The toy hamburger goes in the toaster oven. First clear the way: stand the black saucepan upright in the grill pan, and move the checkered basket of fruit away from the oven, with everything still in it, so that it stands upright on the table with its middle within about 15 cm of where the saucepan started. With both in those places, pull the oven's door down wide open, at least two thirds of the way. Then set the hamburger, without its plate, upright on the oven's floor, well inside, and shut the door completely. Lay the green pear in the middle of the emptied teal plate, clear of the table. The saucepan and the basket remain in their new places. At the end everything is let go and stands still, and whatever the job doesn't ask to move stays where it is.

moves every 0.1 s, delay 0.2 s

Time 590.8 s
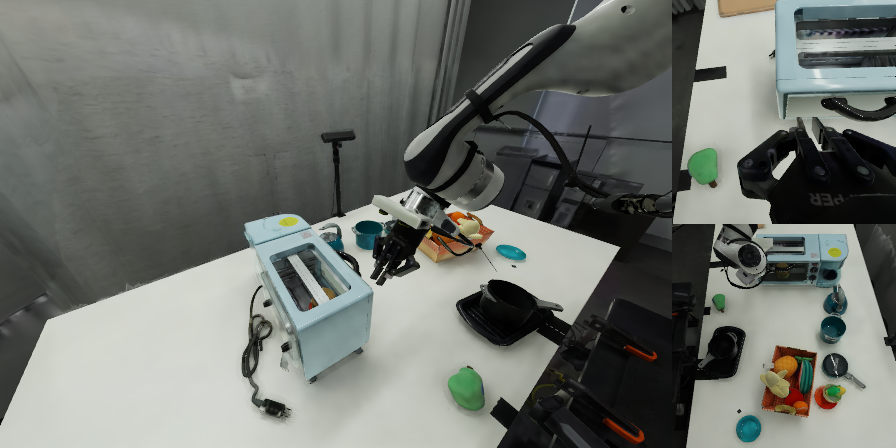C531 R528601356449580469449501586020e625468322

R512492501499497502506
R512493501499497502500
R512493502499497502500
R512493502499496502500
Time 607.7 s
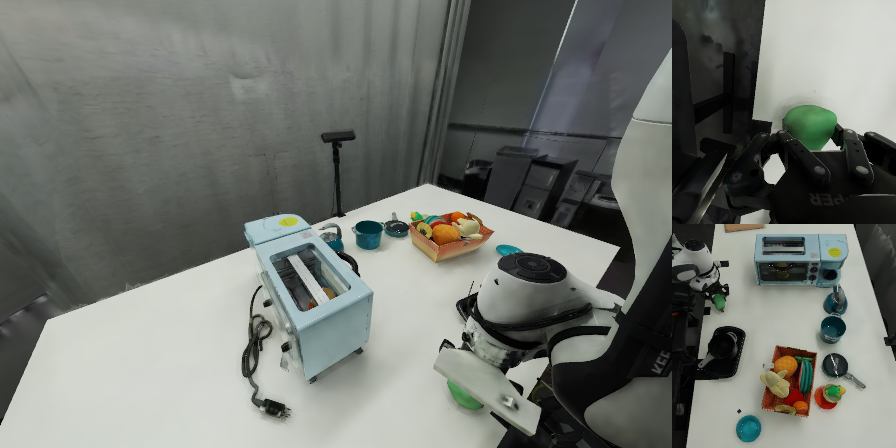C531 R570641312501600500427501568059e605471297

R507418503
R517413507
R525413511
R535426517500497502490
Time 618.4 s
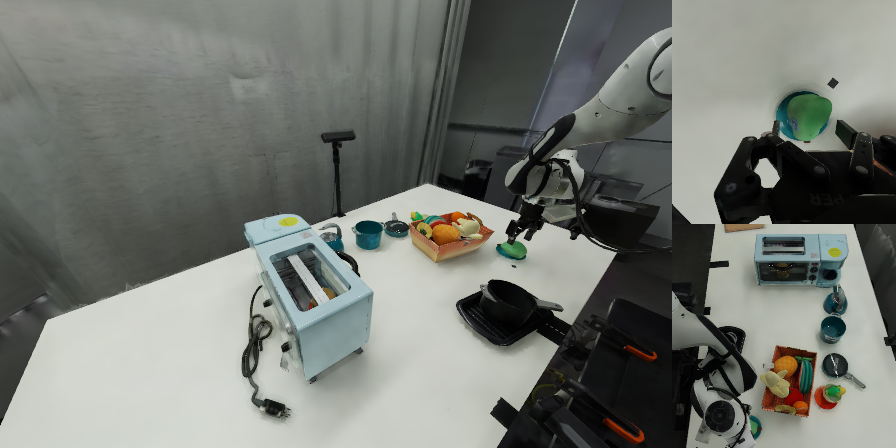C531 R674626434501600500405501470081e647486347

R495453490
R496476491
R497493493
R498500495
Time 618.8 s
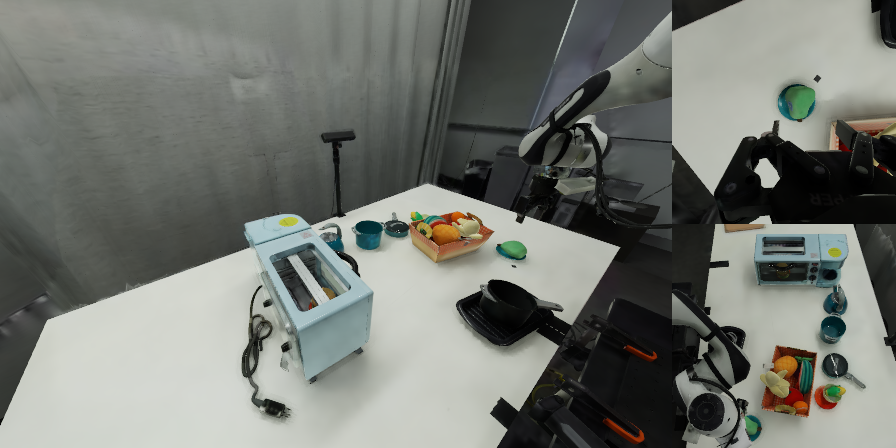C531 R673607432499600500404499470081e647475340

R499501499
R499498502
R501497504
R501498504
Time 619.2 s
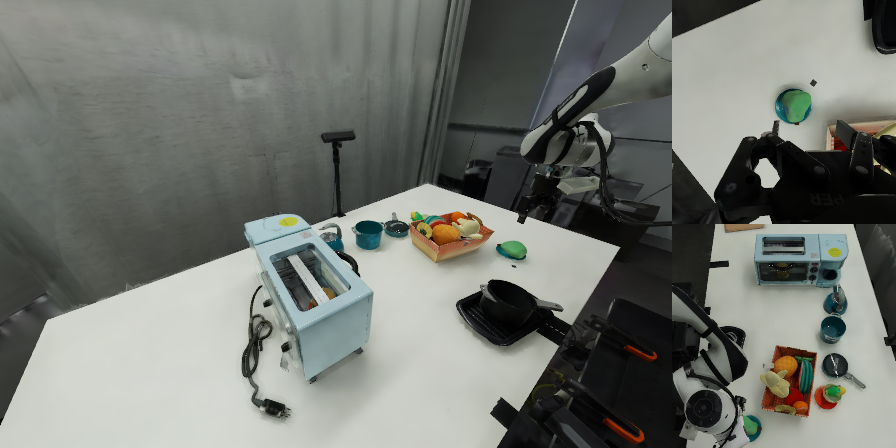C531 R673608431500600499404500470081e647474339

R501498504
R501498504
R500498504
R500499504
R500499503
R500500502
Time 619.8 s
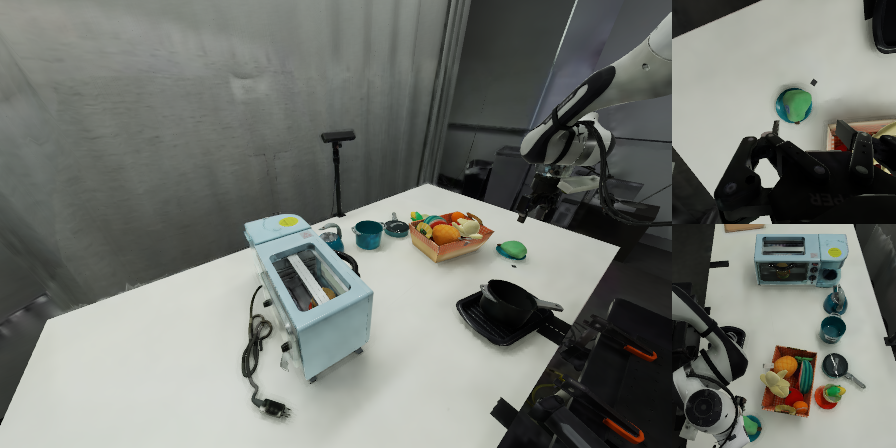C531 R673607431500600499404500470081e647474338

hold
hold
hold
hold
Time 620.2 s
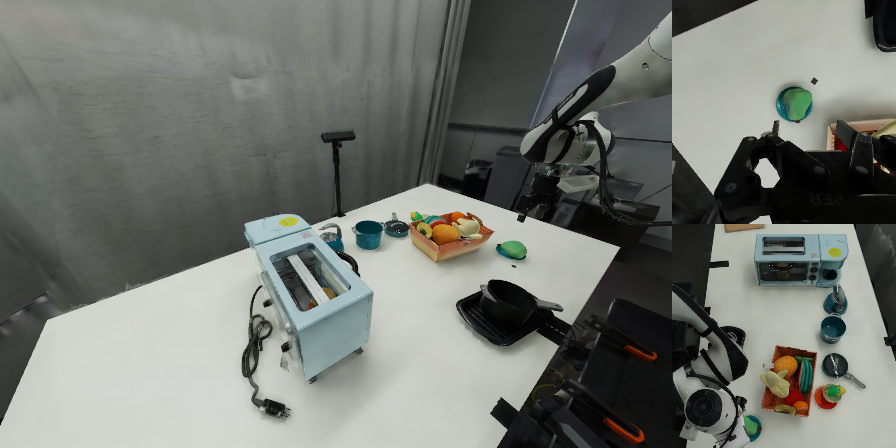C531 R673607431500600500404500470081e647474338

hold
hold
hold
hold
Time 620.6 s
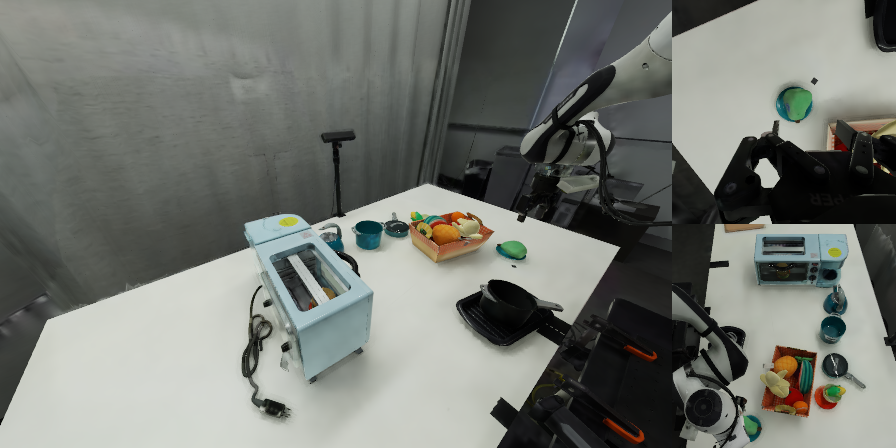C531 R673607431500600500404500470081e647474338

hold
hold
hold
hold
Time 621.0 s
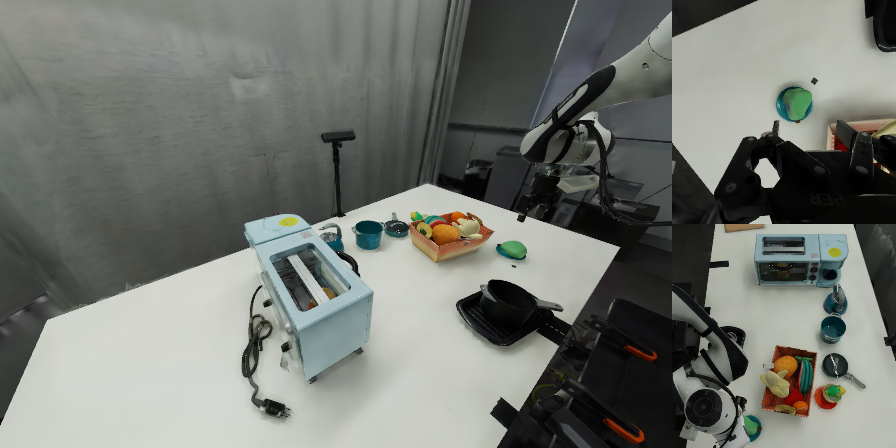C531 R673607431500600500404500470081e647474338

hold
hold
hold
hold
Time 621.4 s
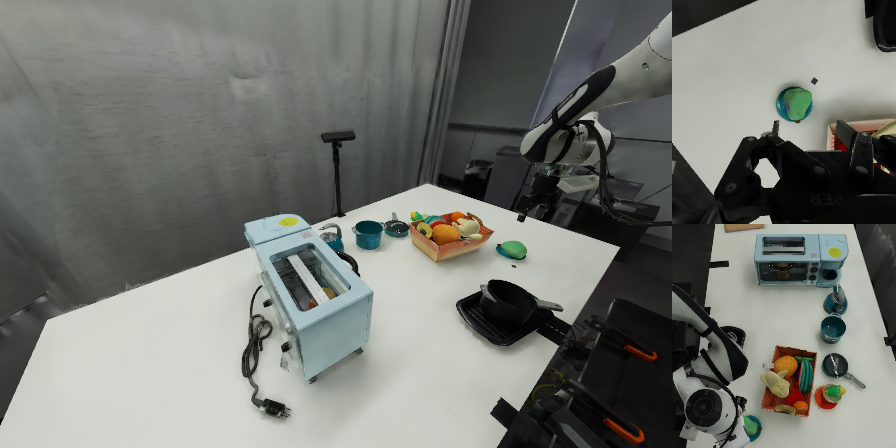C531 R673607431500600500404500470081e647474338

done
